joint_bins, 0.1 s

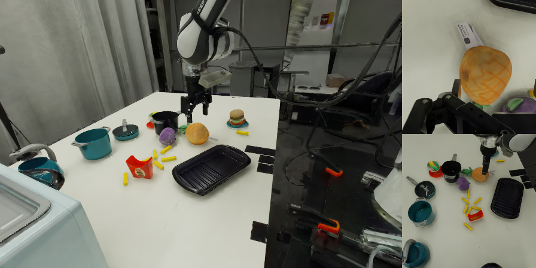R joints -6 27 -1 -116 1 144 -3, 603 -71 109, 2 0 -100, 8 100 0, 88. Camera 183 480 407, 53 -71 -47, -82 -57 -6

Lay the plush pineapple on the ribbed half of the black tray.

128 128 128 128 128 128 128 255
